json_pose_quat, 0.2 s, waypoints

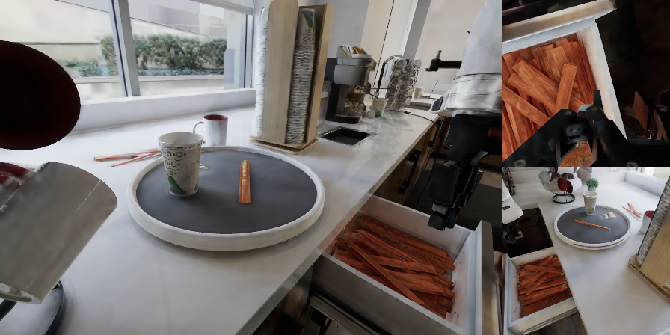R 301 17 276, 3 27 -96, 50 83 25, 38. Camera 432 448 498, 41 -82 -40, -89 -46 4
{"arm": {"position": [0.301, 0.017, 0.276], "rotation": [0.021, -0.261, -0.956, -0.135], "gripper": 0.038}}

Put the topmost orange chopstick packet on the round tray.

{"arm": {"position": [0.306, -0.007, 0.243], "rotation": [0.006, -0.320, -0.937, -0.137]}}
